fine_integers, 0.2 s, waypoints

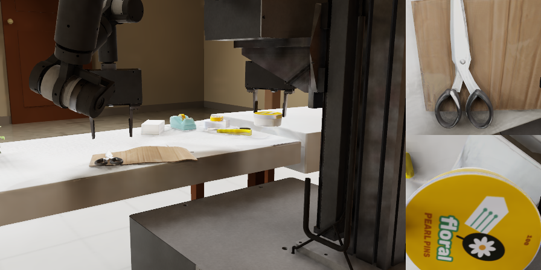R 325 -273 85, 1 1 -100, -85 -53 -1, 85. L 355 244 71, 6 -3 -100, -39 -92 1, 85. Camera -644 644 265, 81 -55 -19, -56 -83 0
32530,-27268,8498,-27370,15198,-20,8517,35506,24442,7058,30566,-6134,1038,8543

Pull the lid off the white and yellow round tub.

32756,-26396,8872,-27143,15673,-63,7802,35591,23155,7779,30241,-6768,1253,8580
